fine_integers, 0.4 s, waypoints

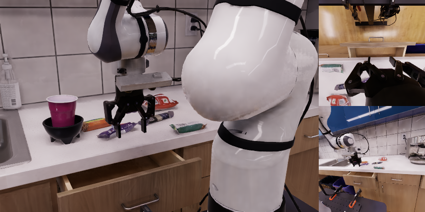R 422 22 251, -1 -2 -100, -1 100 -2, 71. Camera -309 310 568, 85 -44 -29, -46 -89 0
42235,2184,25089,214,-31338,285,7149

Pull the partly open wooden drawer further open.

42181,2146,16992,275,-31392,14,7206
